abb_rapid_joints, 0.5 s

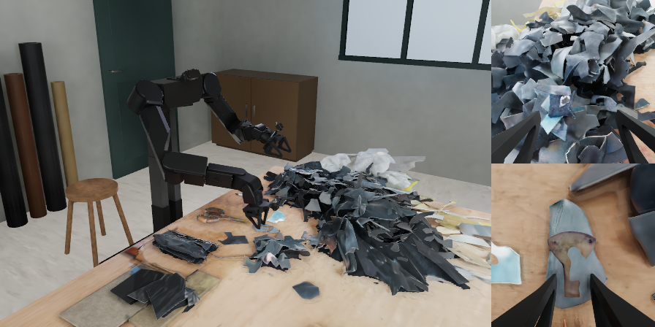R joints -50 20 62 -59 -64 -30 64, 566 -170 17, 20 9 -98, 2 -100 -9, 35. L joints 12 -37 -32 119 25 42 -50, 446 241 181, 87 -1 -50, -1 -100 -1, 82. Camera 1361 -1484 835, -52 78 -34, 83 55 0
T_ROB_R: MoveAbsJ [-49.9,19.8,61.6,-58.8,-63.8,-29.6,64.4], vmax, fine, tool0;
T_ROB_R: g_MoveTo 35.4;
T_ROB_L: MoveAbsJ [12.1,-37.3,-32.3,119.2,25.1,41.8,-50.4], vmax, fine, tool0;
T_ROB_L: g_MoveTo 81.9;

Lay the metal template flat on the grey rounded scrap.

T_ROB_R: MoveAbsJ [-49.3,19.8,62.1,-59.0,-63.4,-29.5,64.1], vmax, fine, tool0;
T_ROB_R: g_MoveTo 0.0;
T_ROB_L: g_MoveTo 82.8;
